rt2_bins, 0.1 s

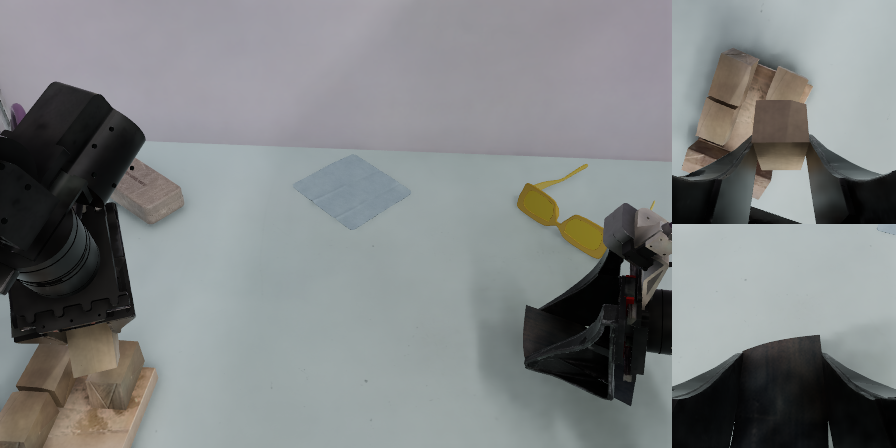R 337 -189 96, 32 91 -27, 94 -34 -1, 61. L 287 242 147, 49 23 -84, 38 -93 -4, 38. Camera -34 7 565, 75 3 -67, 5 -100 1

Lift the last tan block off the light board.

0 128 128 128 128 128 128 129 123 120 127 130 119 124 255
